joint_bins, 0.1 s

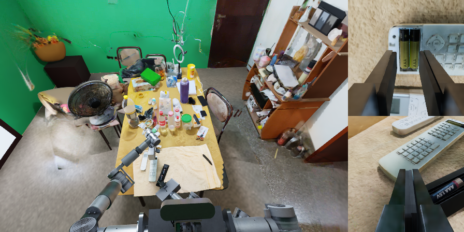R joints 110 -99 -143 -91 -7 48 20, 357 150 65, 68 60 -43, 66 -75 -1, 0. L joints -137 -93 143 -69 -35 101 42, 572 190 62, 0 0 -100, -100 6 0, 16. Camera -63 36 1266, 66 -2 -75, -5 -100 -2

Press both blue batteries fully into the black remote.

127 129 127 131 127 125 130 0 128 128 128 128 128 128 128 51
